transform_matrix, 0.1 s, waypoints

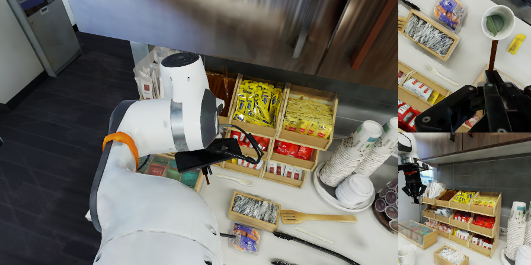R 481 131 345, 0 -16 -99, -54 83 -14, 5. Camera 128 22 947, 60 22 -77, 35 -94 1
matrix: -0.842 -0.539 0.003 0.481 -0.532 0.831 -0.164 0.131 0.086 -0.139 -0.986 0.345; gripper: 0.005

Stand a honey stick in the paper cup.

matrix: -0.795 -0.599 -0.102 0.445 -0.554 0.783 -0.282 0.112 0.249 -0.168 -0.954 0.333; gripper: 0.000
